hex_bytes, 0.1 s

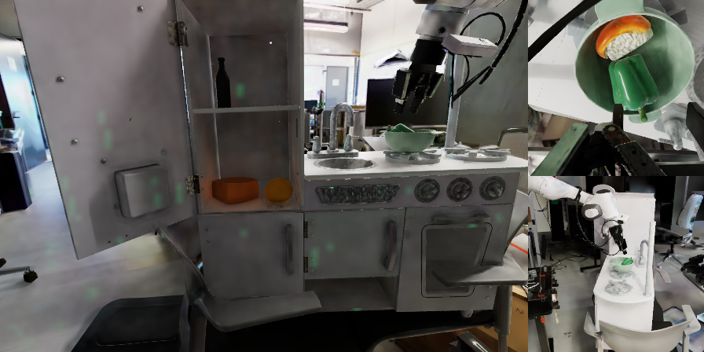R 374 10 697, -14 94 30, -90 0 -43, 56. Camera 145, -1 24 97, 100 4 0

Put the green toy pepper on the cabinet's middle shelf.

80F7FD8247D98747B95E6
